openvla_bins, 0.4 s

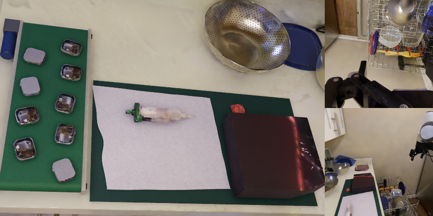R 256 372 532, -2 60 80, -16 -79 59, 87. Camera 859, 25 -51 -82

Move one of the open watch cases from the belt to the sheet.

117 84 171 134 122 126 255
